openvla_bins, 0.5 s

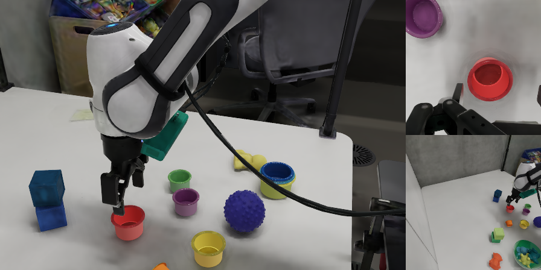R -143 127 853, 0 86 52, -28 50 -82, 87. Camera 646, 0 -85 -52

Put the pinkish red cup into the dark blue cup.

128 130 129 128 128 128 255
